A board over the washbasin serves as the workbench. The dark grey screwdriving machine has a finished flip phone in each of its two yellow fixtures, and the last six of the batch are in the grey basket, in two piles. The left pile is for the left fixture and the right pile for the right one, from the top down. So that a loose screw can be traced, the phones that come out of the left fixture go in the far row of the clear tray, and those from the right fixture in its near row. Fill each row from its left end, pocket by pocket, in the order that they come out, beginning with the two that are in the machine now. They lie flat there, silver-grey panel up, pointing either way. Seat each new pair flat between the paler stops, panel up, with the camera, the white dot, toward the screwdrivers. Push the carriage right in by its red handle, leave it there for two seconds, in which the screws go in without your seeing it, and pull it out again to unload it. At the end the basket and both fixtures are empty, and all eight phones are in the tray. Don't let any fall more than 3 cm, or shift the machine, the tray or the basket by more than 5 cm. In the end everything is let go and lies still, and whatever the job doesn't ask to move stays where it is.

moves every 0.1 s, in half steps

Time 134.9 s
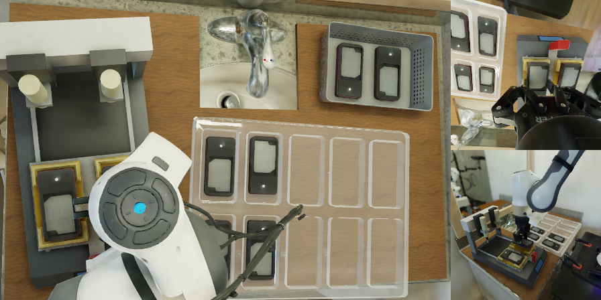C575 R508691244499600498401498486055e547547167

R496514509
R496508509
R497502512
R497498512
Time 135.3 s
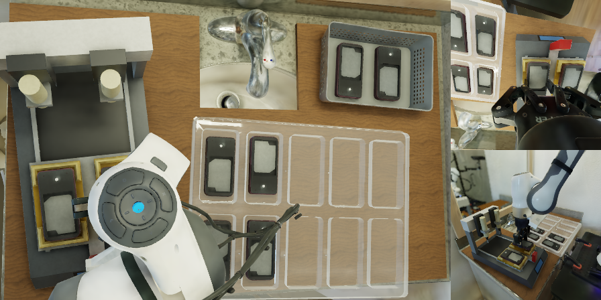C575 R508693244499600498401498486055e547547169

R497496512
R498498508
R499500504
hold
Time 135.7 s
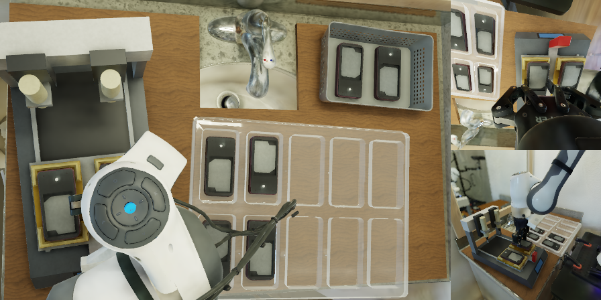C575 R507693245500600500401500487055e547547169

hold
hold
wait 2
R500504500
R500510500
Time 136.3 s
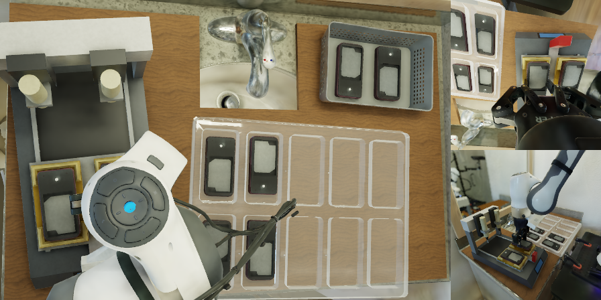C575 R507693245500600500401500487055e547548169

R500516502
R499520504
R499520504
R499516504
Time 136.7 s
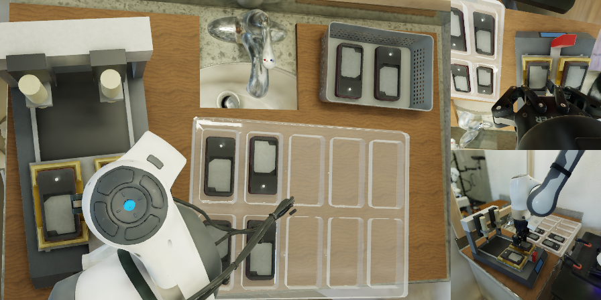C575 R508695245500600499401500487055e546548171

R497510503
R498504502
hold
hold
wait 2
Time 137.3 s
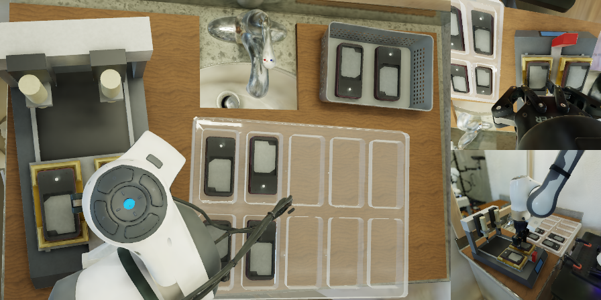C575 R507696245500600499401500487055e546549172

R500500500502498500515
R500502500502498500515
R500500500500500500515
R500500498500500500509
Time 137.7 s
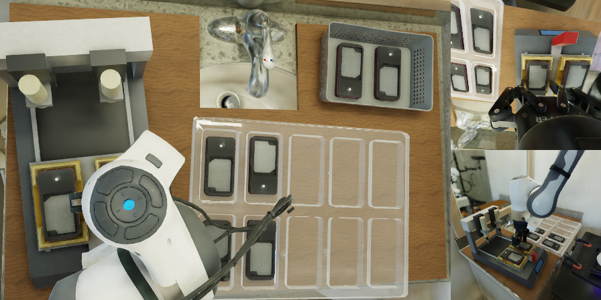C575 R507696246500600500401500487069e546549172

R501472494
R500444492
R491418467500500500492
R484400437498500500492
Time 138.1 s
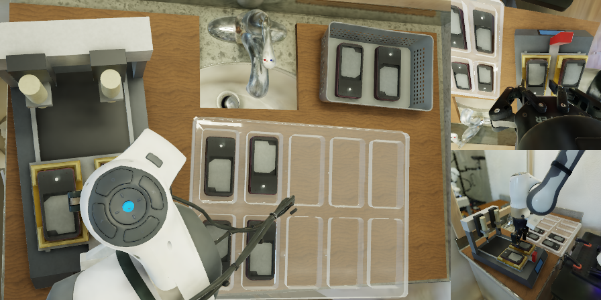C575 R506692246500600501401500488064e547547168

R474414408498498500489
R474438387498496500495
R483462387
R488486391
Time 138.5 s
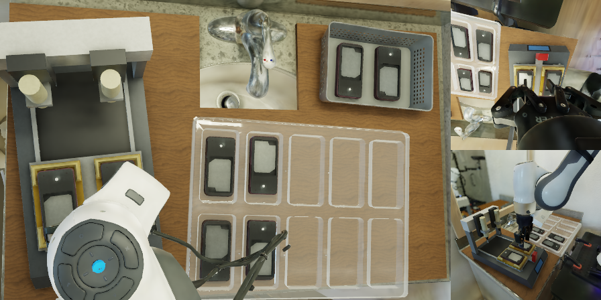C575 R501684236500600502401500486056e547543156

R492498402
R493502414
R494512437
R498518456
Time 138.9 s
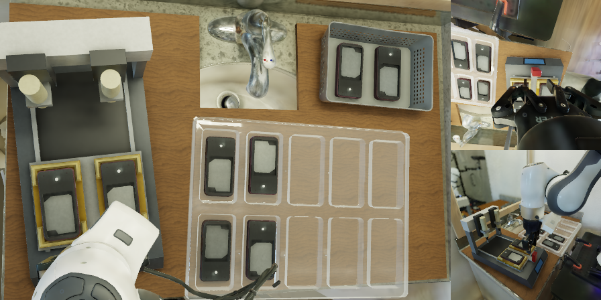C575 R499685224501600500401501485056e547542149

R499522469
R499524475
R498518481
R497518487
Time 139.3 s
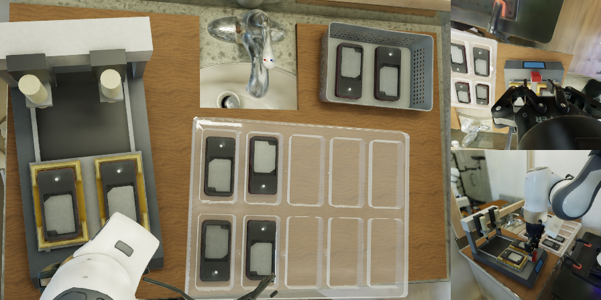C575 R499688221500600501401501486056e546542150

R498518491
R498522491
R500524492
R502522492
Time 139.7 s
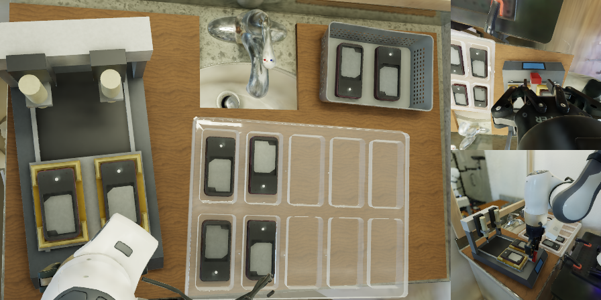C575 R498690221500600501401500486056e546543152

R501516494
R503510497
R503504497
R503502497
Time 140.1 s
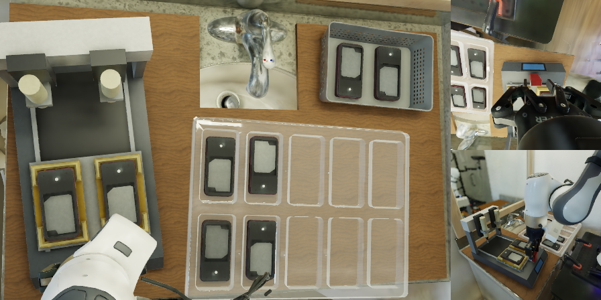C575 R498692220500600500401500486056e545543154

R503500497
R503500497
R504500499
R506500499
R506500501
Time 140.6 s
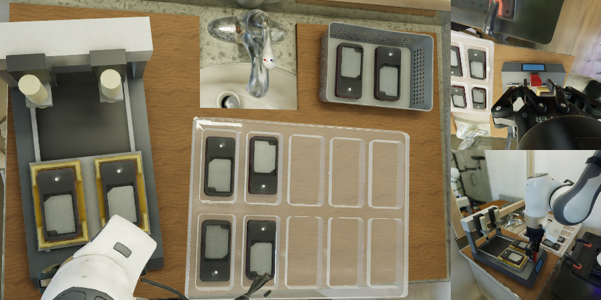C575 R498692220500600500401500486056e545543154

hold
hold
hold
hold
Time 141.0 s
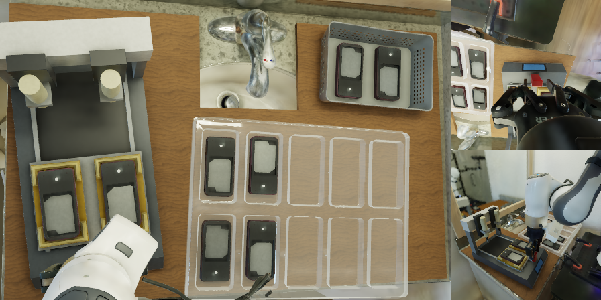C575 R499692220500600500401500487056e545543154

R500500500500500500460
R500500500500500500460
R500500500500500500460
R500498500500500500460
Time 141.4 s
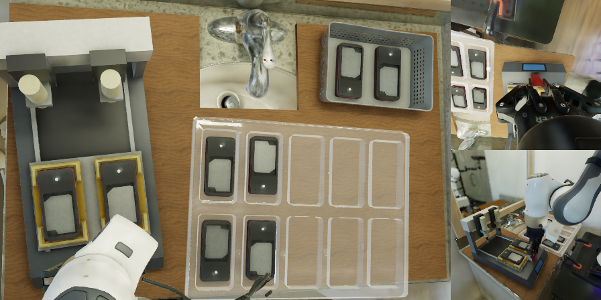C575 R499692220500600500401500487031e545543154

R500500500500500500466
R498500500500500500473
R496500526500500500473
R492500552500500500473
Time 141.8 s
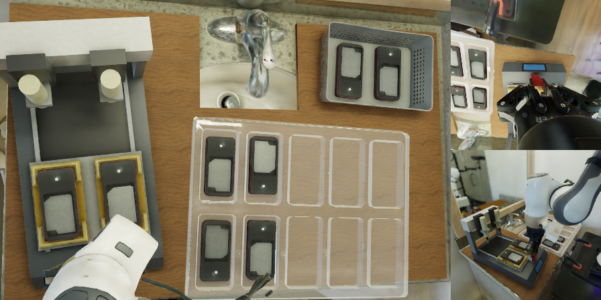C575 R499692220500600500401500487027e545543154

R488500581
R484500607
R484500607
R484500613
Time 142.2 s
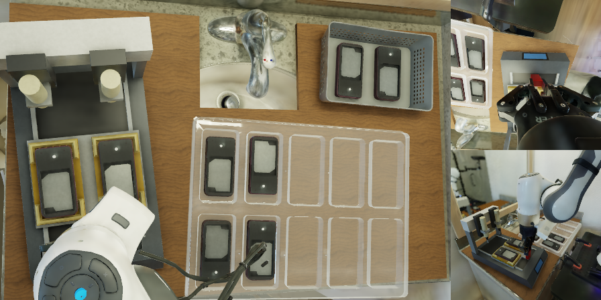C575 R497692230500600501401500486027e545545161

R485500611
R487500593
R486500587
R488500579
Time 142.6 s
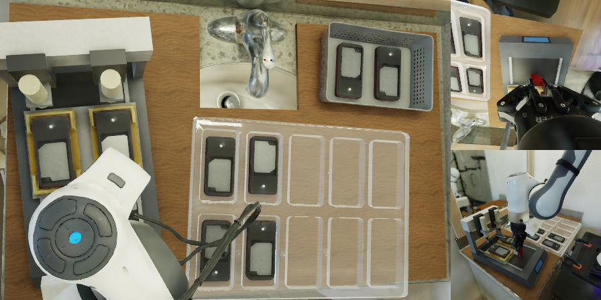C575 R496692242500600502401500486027e545548169

R488500571
R490500563
R491500557
R491500549
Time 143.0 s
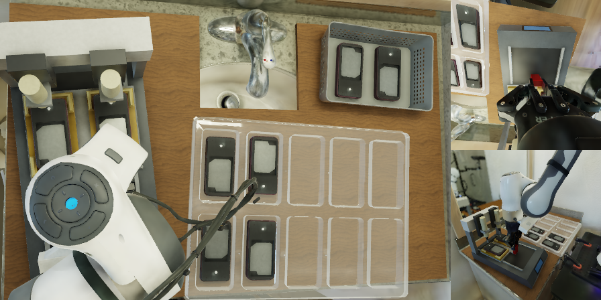C575 R495692248500600501401500487027e544549173

R493500541
R493500537
R493500537
R494500534
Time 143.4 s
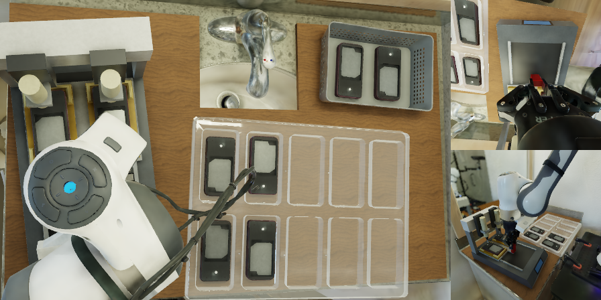C575 R495692251500600501401500487027e544551175

R494500534
R494500534
R493500529
R494500525
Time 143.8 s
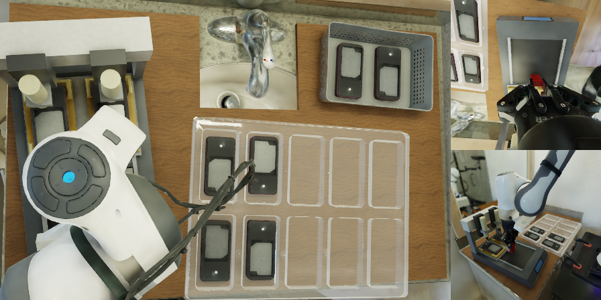C575 R495692253500600501401500487027e544551176

R495500521
R496500519
R496500518
R496500516
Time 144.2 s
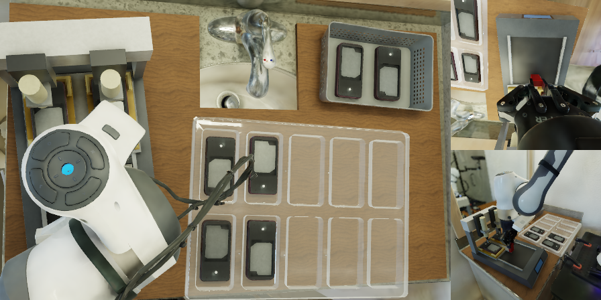C575 R494692254500600501401500487027e544552177

R497500512
R495500511
R495500511
R495500511
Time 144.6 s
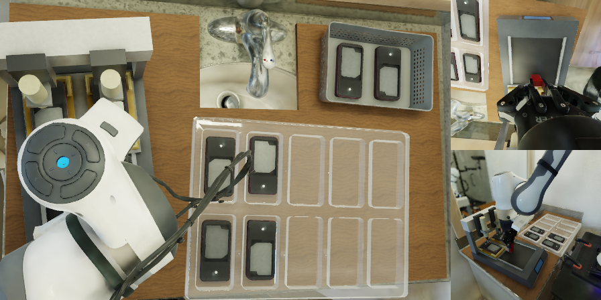C575 R494692254501600499401501487027e544552178

R495500511
R495500511
R495500511
R495500511
R495500511
R495500511
R495500511
R495500511
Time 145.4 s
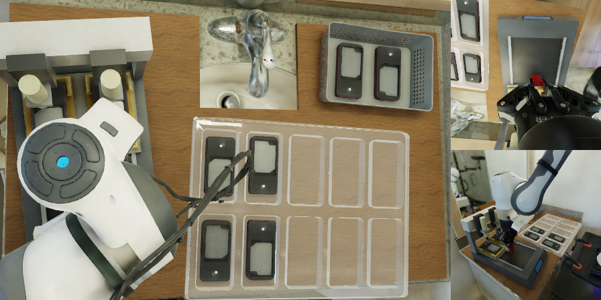C575 R494692254501600499401501487027e544552178

R495500511
R495500511
R495500511
R495500511
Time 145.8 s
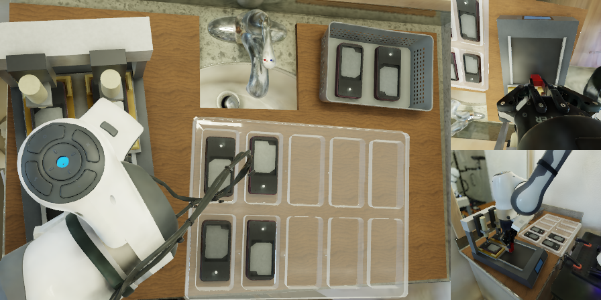C575 R494692254501600499401501487027e544552178

R495500511
R495500511
R495500511
R495500511
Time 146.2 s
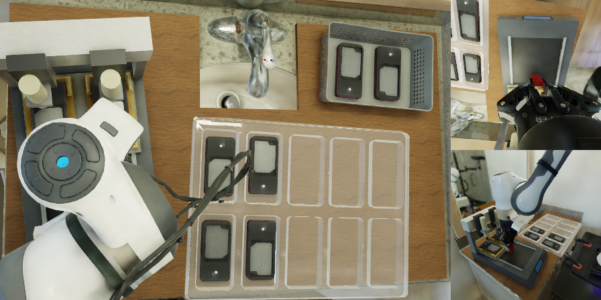C575 R494692254501600499401501487027e544552178

R495500511
R495500511
R495500511
R495500511
